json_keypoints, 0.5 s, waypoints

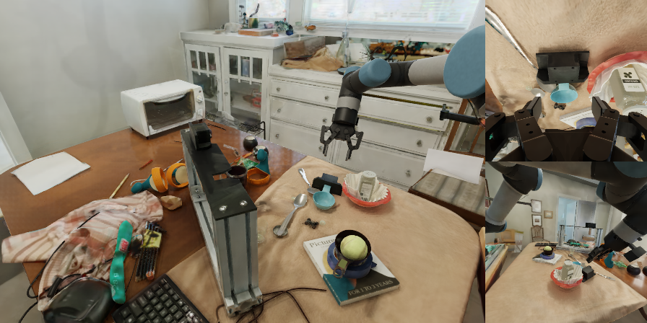R 680 -210 127, -21 56 -80, -92 -40 -3, 62. Camera 302 568 594, 63 -58 -52, -68 -73 -3
{"arm": {"points": [706.0, -277.1, 223.2, 718.1, -193.4, 128.7, 642.8, -225.9, 126.0]}}

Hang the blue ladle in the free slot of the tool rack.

{"arm": {"points": [704.2, -267.5, 129.7, 719.7, -176.0, 43.3, 643.8, -207.0, 36.0]}}
